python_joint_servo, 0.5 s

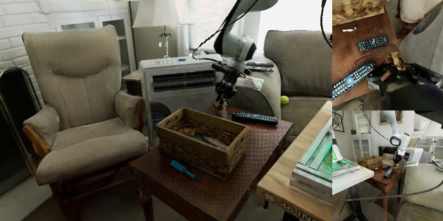R joints -29 51 5 -106 43 149 38, 559 -190 68, 17 38 -91, 97 -23 9, 21. Camera -13 674 531, 68 -58 -44, -67 -74 -7
arm.servo_j([-0.510, 0.882, 0.089, -1.857, 0.757, 2.607, 0.659])
arm.gripper.move(0.021)

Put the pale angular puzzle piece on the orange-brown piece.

arm.servo_j([-0.505, 0.879, 0.084, -1.862, 0.760, 2.608, 0.656])
arm.gripper.move(0.046)
